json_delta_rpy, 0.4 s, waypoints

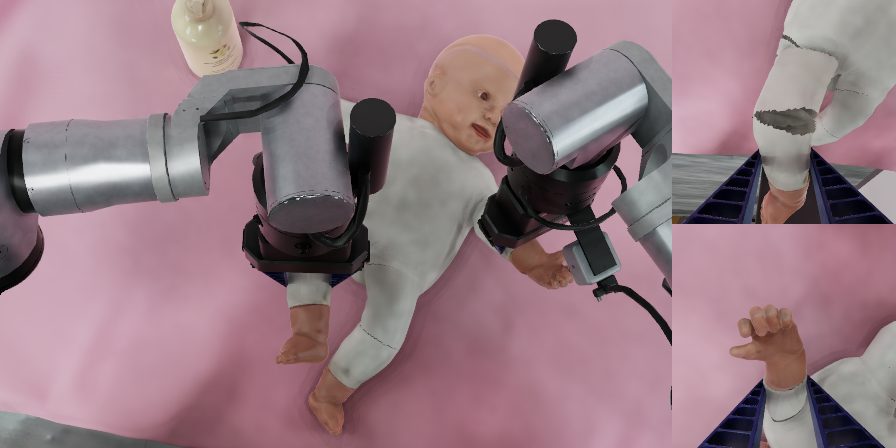R 366 -170 102, -30 -10 -95, -62 77 11, 40. L 274 49 135, -23 -4 -97, 18 -98 -1, 46. Camera 191 2 1034, 16 3 -99, 20 -98 0

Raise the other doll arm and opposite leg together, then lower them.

{"right": {"position": {"x": 1.1, "y": 2.1, "z": 1.6}, "rotation": {"roll": -1.0, "pitch": 0.5, "yaw": -0.6}, "grip": 0.28}, "left": {"position": {"x": 6.0, "y": -1.7, "z": 1.8}, "rotation": {"roll": 0.0, "pitch": -0.2, "yaw": 0.5}, "grip": 0.29}}
